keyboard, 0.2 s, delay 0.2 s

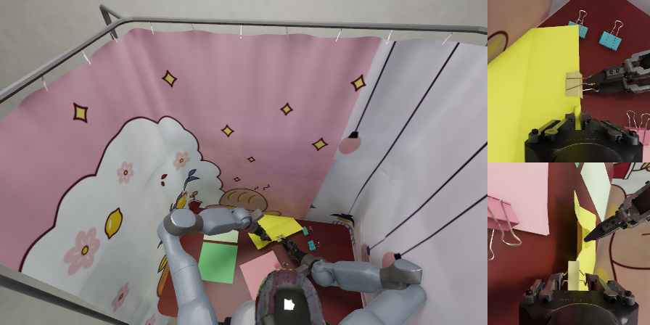R 197 1250 532, -46 51 72, -21 -86 47, 38. L 127 1239 541, 55 84 -1, 39 -26 -88, 9. Camera 1301, -1 74 67, 100 2 0

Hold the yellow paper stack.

R> d4 r8 s6 z24 L> d1 f1 s3 x9
